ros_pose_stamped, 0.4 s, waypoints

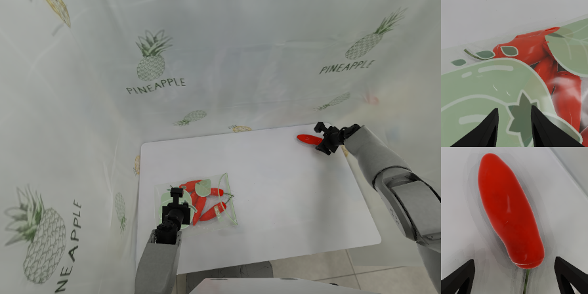R 677 -432 52, 37 19 -91, 79 -59 20, 75. L 373 213 81, 64 -4 -77, -8 -100 -1, 31. Base. Camera 162 58 964, 47 0 -88, 0 -100 0
right_pose: {position: {x: 0.6769, y: -0.4321, z: 0.0522}, orientation: {x: 0.864, y: 0.455, z: 0.215, w: 0.001}}
right_gripper: {position: 0.0750}
left_pose: {position: {x: 0.3726, y: 0.2129, z: 0.0815}, orientation: {x: 0.940, y: -0.037, z: 0.340, w: 0.010}}
left_gripper: {position: 0.0309}
base: {forward: 0.0000, left: 0.0000, turn_left: 0.000}

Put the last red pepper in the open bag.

right_pose: {position: {x: 0.6993, y: -0.4224, z: 0.0462}, orientation: {x: 0.865, y: 0.447, z: 0.227, w: 0.004}}
right_gripper: {position: 0.0761}
left_pose: {position: {x: 0.3692, y: 0.2128, z: 0.0782}, orientation: {x: 0.943, y: -0.040, z: 0.329, w: 0.012}}
left_gripper: {position: 0.0306}
